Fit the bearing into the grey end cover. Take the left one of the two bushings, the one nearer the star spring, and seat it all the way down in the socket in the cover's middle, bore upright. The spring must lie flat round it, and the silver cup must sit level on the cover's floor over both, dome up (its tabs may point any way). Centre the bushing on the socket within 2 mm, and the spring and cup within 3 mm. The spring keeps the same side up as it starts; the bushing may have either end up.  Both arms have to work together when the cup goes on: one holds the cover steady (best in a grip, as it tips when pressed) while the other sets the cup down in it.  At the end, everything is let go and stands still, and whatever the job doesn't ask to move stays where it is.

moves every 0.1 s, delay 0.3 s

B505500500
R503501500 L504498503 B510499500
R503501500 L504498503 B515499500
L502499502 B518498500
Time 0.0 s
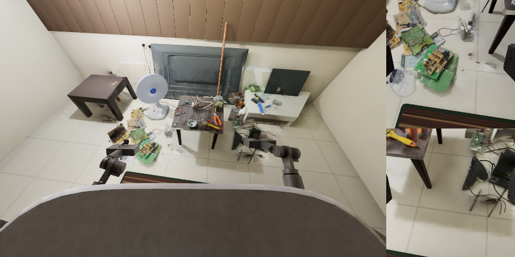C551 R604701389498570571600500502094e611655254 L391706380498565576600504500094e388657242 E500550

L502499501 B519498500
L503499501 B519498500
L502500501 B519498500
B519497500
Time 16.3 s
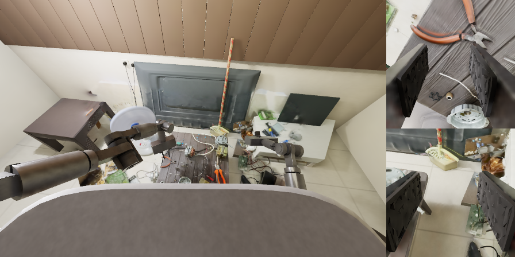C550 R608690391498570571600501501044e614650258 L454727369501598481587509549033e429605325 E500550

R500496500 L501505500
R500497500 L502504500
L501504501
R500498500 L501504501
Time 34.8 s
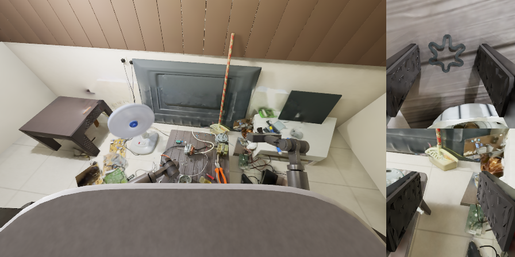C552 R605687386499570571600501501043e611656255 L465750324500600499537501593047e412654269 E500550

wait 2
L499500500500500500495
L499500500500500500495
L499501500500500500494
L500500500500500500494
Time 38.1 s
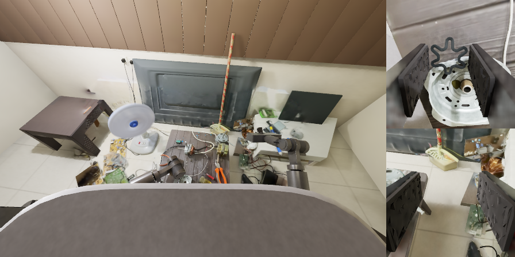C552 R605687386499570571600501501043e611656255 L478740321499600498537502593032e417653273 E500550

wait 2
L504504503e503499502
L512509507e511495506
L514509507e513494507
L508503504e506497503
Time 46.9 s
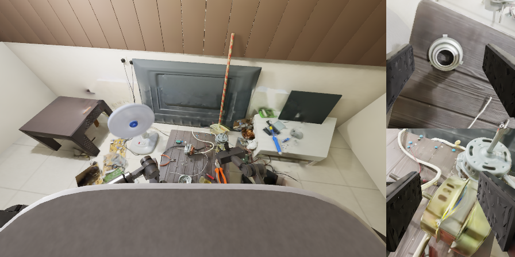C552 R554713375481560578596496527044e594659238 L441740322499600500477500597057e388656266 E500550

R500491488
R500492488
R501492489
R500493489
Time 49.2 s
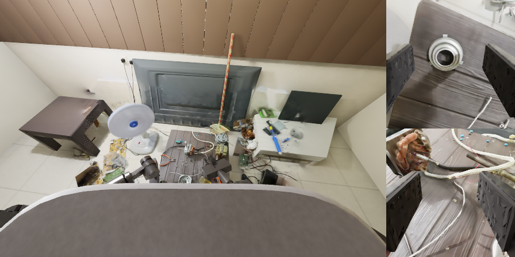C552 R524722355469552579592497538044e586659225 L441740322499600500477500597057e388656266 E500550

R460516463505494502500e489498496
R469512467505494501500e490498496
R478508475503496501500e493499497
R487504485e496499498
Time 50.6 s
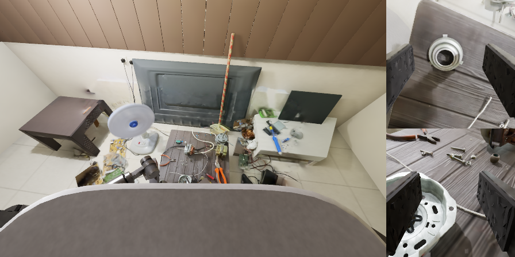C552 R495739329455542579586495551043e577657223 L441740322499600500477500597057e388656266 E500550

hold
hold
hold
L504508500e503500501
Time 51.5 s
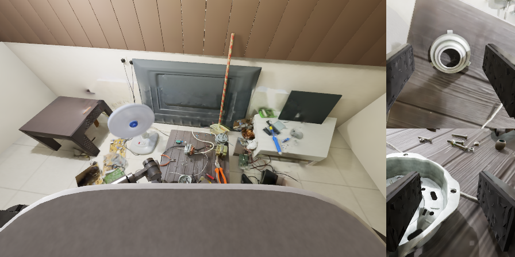C552 R494744329455543579586495551043e575657228 L443746321499600499477501597057e390656266 E500550

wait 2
L500503502e499500500
L500507504e501500501
L500508503e501500501
L500504502e500500500
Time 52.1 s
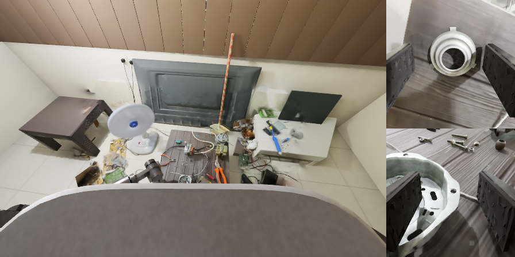C552 R494744329455543579586495551043e575657228 L444748321499600499477501597057e391656266 E500550

hold
hold
hold
hold
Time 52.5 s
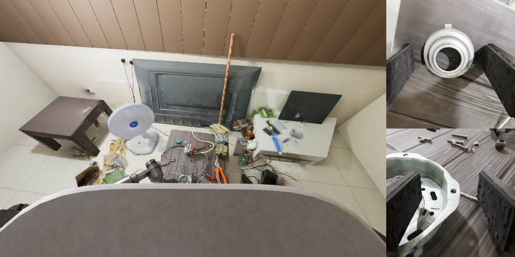C552 R494744329455543579586495551043e575657228 L444750322499600499476501597057e392656267 E500550

R501500501500500500495 L500500500500501500495
R502500501500500500495 L500500500500501500495
R502501500500500500494 L500500500500500500494e508504490
R501501500500500500494 L500500499500500500494e508504489
R500500500500500500494 L502500498500500499494
R500500500500500500494 L500500500500500500494
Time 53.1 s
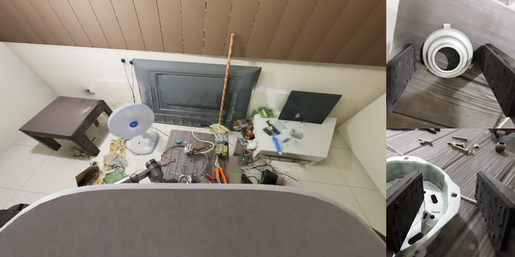C552 R494743330455542579586495552039e575657228 L444750323500600500477500597052e392656267 E500550

R500500500500500500494 L499501500500500500494
R500500501500500500494 L500500500500500500494
R500500500500500500494 L500500500500500500494
R500500500500500500494 L500500500500500500494
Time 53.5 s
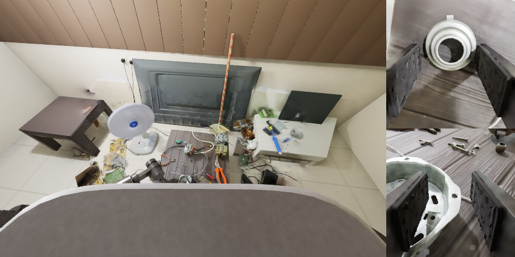C552 R494743330455542579586495552031e575657228 L446749323501600500477501597044e394656266 E500550

R500500500500500500494 L499501500500500500495
R500500500500500500494 L500500500500500500495
R500500500500500500494 L500500500500500500507
R500500500500500500494
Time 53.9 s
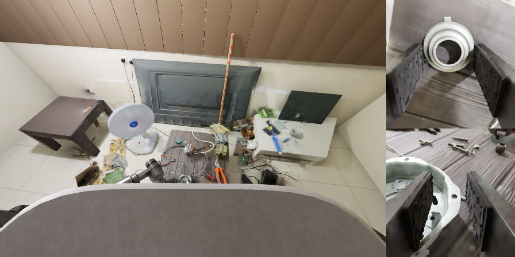C552 R494743330455542579586495552024e575657228 L445749323500600500477500597041e394656265 E500550

R500501500500500500494
R500500500500500500494
R500500500500500500495
R500500500500500500495
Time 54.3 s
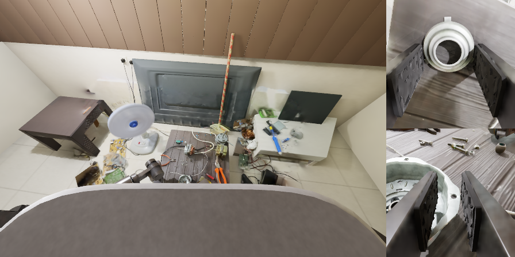C552 R494743330455542579586495552016e575657228 L445749323500600500477500597041e394656265 E500550

R500500500500500500495
R500501500500500500495
R500500500500500500495
R500500500500500500495 L500487502e492498506
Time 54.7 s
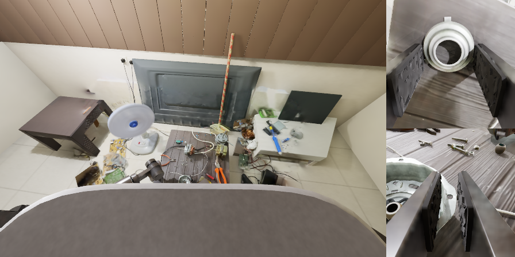C552 R494743330455542579586495552012e575657228 L445749323500600500477500597041e394656265 E500550

R500501500500500500507 L501463502e478493517
L500460500e476492519
L497481499e487495510
L498496499
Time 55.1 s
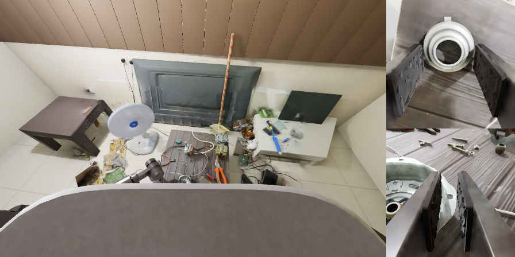C552 R494743330455542579586495552012e575657228 L446745323501600499477501597041e393656266 E500550

hold
hold
hold
L508503501e509501502
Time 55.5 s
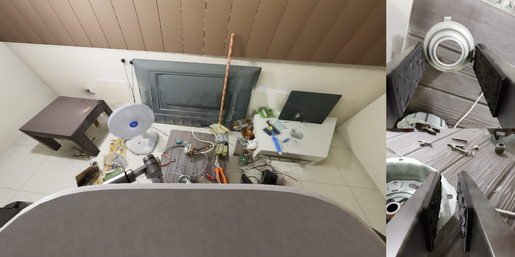C552 R494743330455542579586495551012e575657228 L446737324501600500477500597041e388654271 E500550

L532507502500499500500e531501505
L560509504e555499510
L579505504e572494512
L582499502e574489511
L573494500e564486509
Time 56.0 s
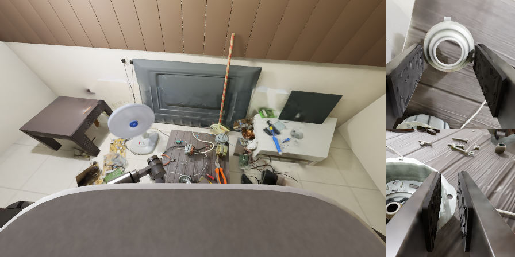C552 R494743330455542579586495551012e575657228 L453740323499600499476501597041e396654272 E500550

L548493500e542488506
L520496500e517494504
L504499501
hold
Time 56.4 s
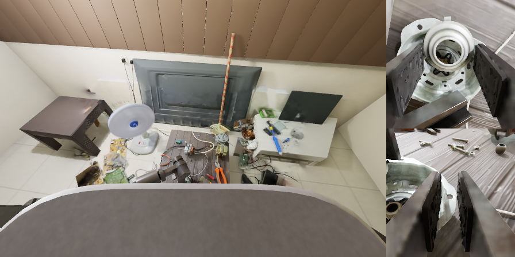C552 R494743330455542579586495551012e575657228 L483740322500600499477501597041e421651275 E500550

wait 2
L503503500e502499501
L506509499e506498501
L507510499e506498502
L505505500e503498502
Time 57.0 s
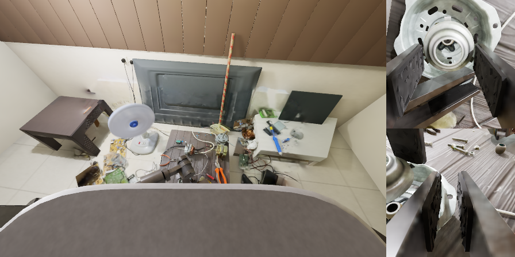C552 R494743330455542579586495551012e575657228 L487739322501600499477501597041e426649275 E500550

L502501500
hold
hold
hold
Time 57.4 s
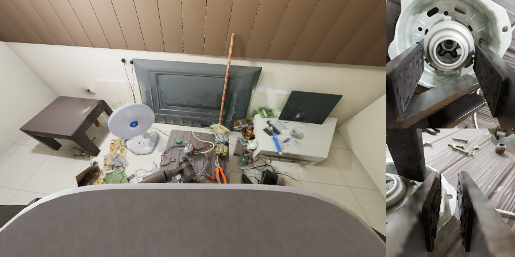C552 R494743330455542579586495551012e575657228 L488743322500600499477501597041e428649275 E500550

hold
L500503500e500500500
L499509500e500500500
L499510500e501500500
L500505500e500500500
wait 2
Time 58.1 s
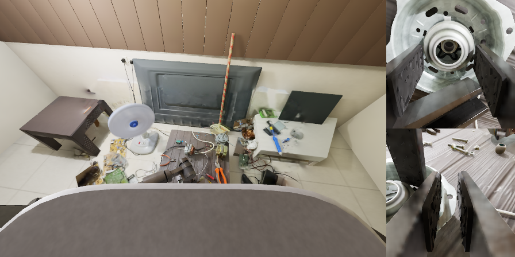C552 R494743330455542579586495551012e575657228 L488745322500600499477501597041e428649275 E500550

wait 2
L500502500e500500500
L501506500e501500501
L501507499e501500501
L501503499e500500500
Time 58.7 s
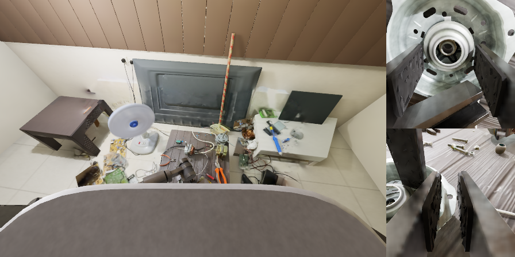C552 R494743330455542579586495551012e575657228 L488746322500600499477501597041e428649275 E500550

hold
hold
hold
hold
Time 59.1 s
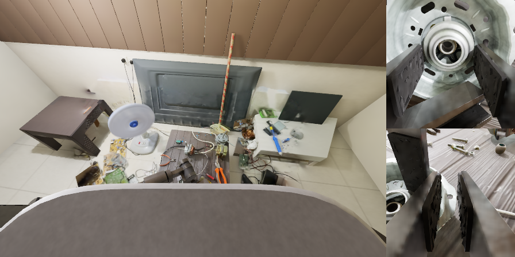C552 R494743330455542579586495551012e575657228 L488747322500600499476500597041e429648276 E500550

L499500500e500500500
L498500499499501501500e500500500
L497500498e501500501
Le499501500
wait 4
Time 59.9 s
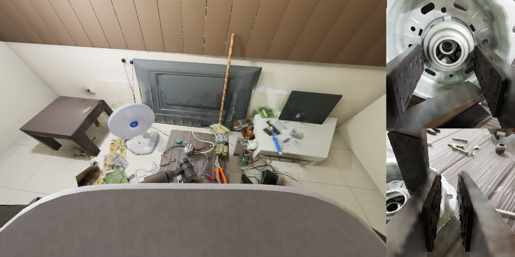C552 R494743330455542579586495551012e575657228 L488747322500600499477501597041e429648276 E500550

Le500500500
L498500499e500500500
L498500498499500501500e500500501
Le502499501
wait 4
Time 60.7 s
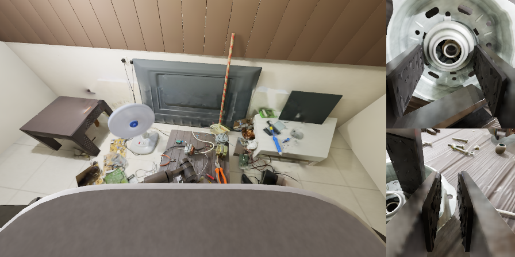C552 R494743330455542579586495551012e575657228 L488747321499600498477502597041e429648276 E500550

L500500500e499500500
L500500502e499500501
L500500502e499500500
Le499501499
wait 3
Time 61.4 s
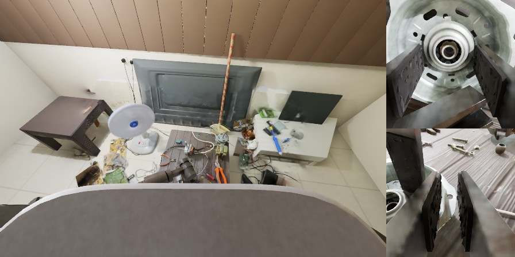C552 R494743330455542579586495551012e575657228 L487747322499600498477502597041e429648276 E500550

hold
Le499501499
L501499500e499501499
Le499501499
Le499501499
hold
hold
hold
hold
L501500500e499501499
L502499501e500500500
L503499501e500500499
Le499501499
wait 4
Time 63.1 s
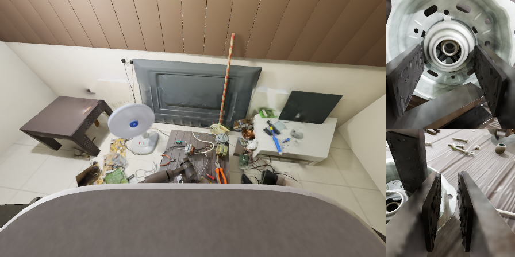C552 R494743330455542579586495551012e575657228 L488747322499600498477502597041e430648276 E500550

L500500500500500499514
L500500500500500499506
hold
hold
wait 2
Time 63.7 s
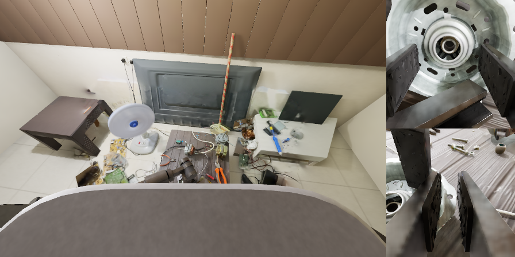C552 R494743330455542579586495551012e575657228 L488746322499600498477502597049e430648276 E500550

hold
L499494499
L498488500
L499486501e507503486
L499490500e510503484
L500491497
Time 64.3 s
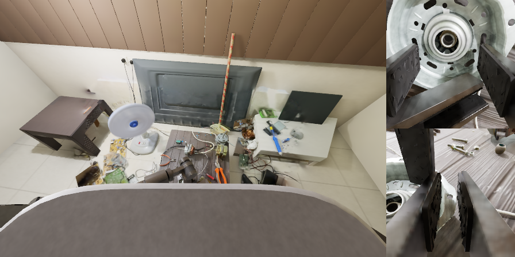C552 R494743330455542579586496551012e575657228 L489744323500600498477502597048e430648276 E500550

L500488499
L500486500
L500486500e505501492
L500487500e506501491
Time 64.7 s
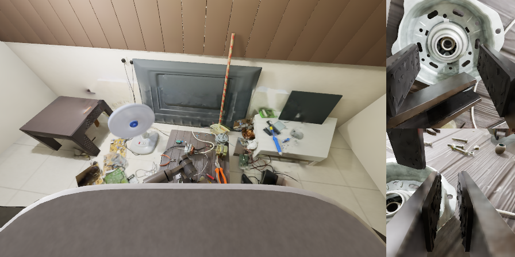C552 R494743330455542579586496551012e575657228 L487740322499600498477502597048e431649272 E500550

L500487499
L500488500
R500500500500500500514 L500494500
R500500500500500500512
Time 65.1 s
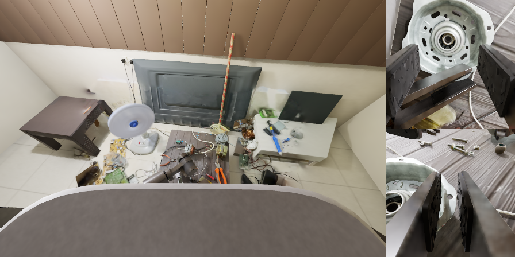C552 R494743330455542579586496551012e575657228 L487734323499600498477502597048e432649270 E500550

hold
hold
hold
hold
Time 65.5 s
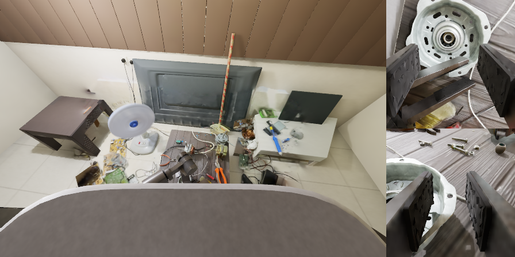C552 R494743330455542579586496551024e575657228 L487732323499600498477502597048e432649269 E500550

R500494500
R500489500
R500488501
R501491498
R501492499
R502494498500500500519
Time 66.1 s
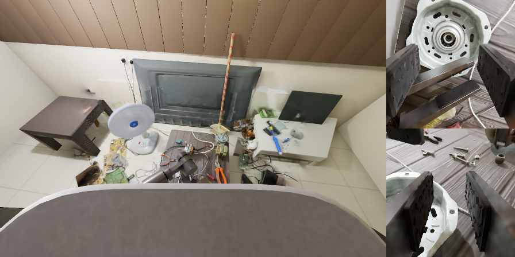C552 R493739330454541579585495552024e576657226 L487732323499600498477502597048e432649269 E500550

R503494499500500500519 Le504500496
R504495498500500500505 Le504500496
R503495498
R503496498
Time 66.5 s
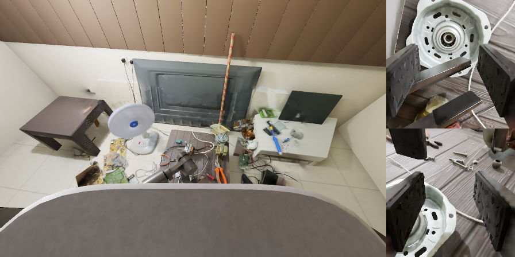C552 R494736330454541579585495552040e577657223 L487732323499600498477502597048e433649269 E500550

R503496498
R503497498
R502497499
R502497499
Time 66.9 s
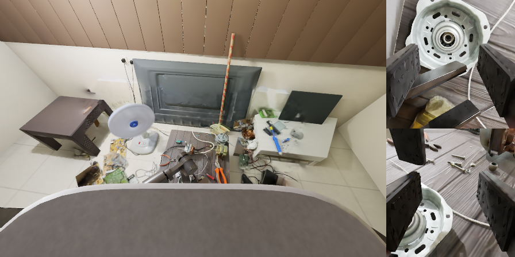C552 R495734329454541579585495552043e579657220 L487732323499600498477502597048e433649268 E500550

R501497499
R501498499
R502498499
R502498499
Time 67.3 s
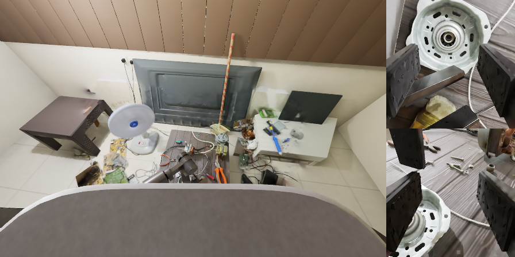C552 R496732329454541579585495552043e580657219 L487732323499600498477502597048e433649268 E500550

R502498499
R502497499
R502497499
R501498499
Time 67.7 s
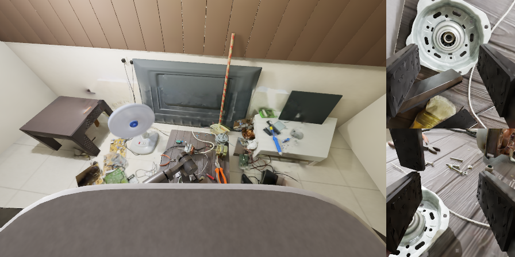C552 R496731328454541579585495552043e581657218 L487732323499600498477502597048e433649268 E500550

R501498499
R502498499
hold
hold
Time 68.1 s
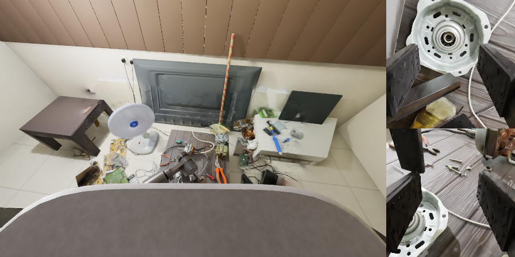C552 R497730328454541579585495552043e581657216 L487732323499600498477502597048e433649268 E500550

hold
hold
hold
hold
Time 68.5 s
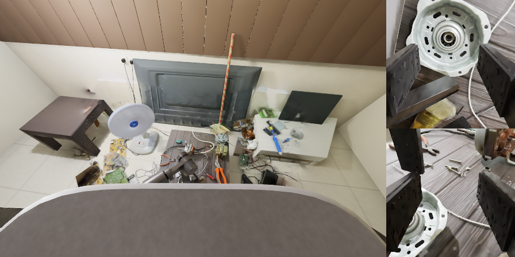C552 R497730328454541579585495552043e582657216 L487732323499600498477502597048e433649268 E500550

hold
hold
hold
hold
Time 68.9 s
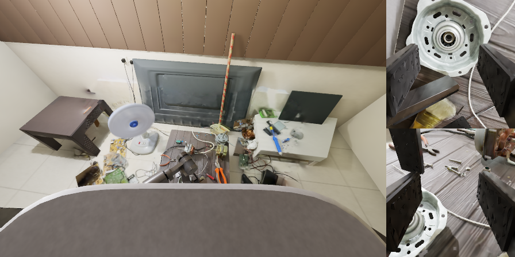C552 R497730328454541579585495552043e582657216 L487732323499600498477502597048e433649268 E500550

hold
hold
hold
hold
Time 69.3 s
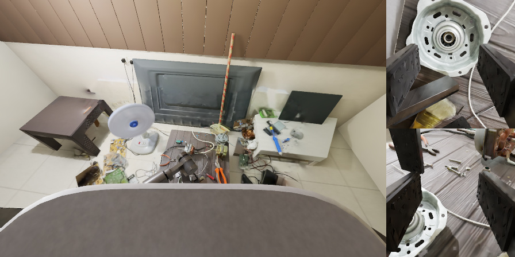C552 R497730328454541579585495552043e582657216 L487732322499600498477502597048e433649268 E500550

done
